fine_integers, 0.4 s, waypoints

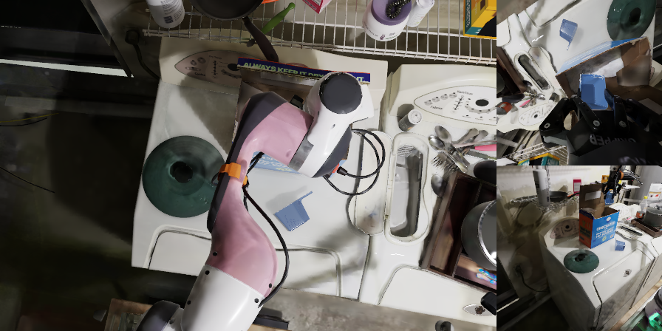R 609 -188 346, 16 1 -99, 38 92 7, 58. Camera 256 -96 1401, 21 4 -98, 17 -98 0
60935,-18766,34636,5837,29268,586,5781

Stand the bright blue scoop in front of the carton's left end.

50473,-12871,35003,11213,29247,3729,1777
